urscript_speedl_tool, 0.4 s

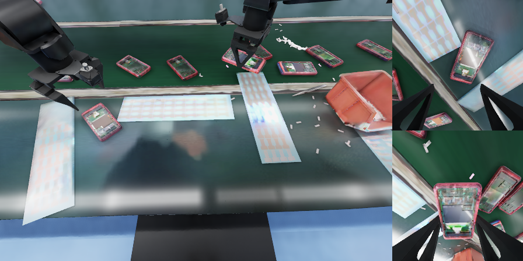R 145 280 413, 2 100 2, 54 -3 84, 62. L -283 287 271, 2 100 -2, -45 -1 -89, 85. Base. Camera 355, 0 87 50, 100 0 0

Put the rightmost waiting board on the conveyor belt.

speedl(in_tool([0.115, 0.037, 0.001, 0.01, -0.01, 0.69]), a=5) # right
rq_move(203) # right
speedl(in_tool([0.069, 0.048, 0.014, 0.01, -0.06, 0.68]), a=5) # left
rq_move(36) # left
set_base([0.000, 0.000, 0.000])
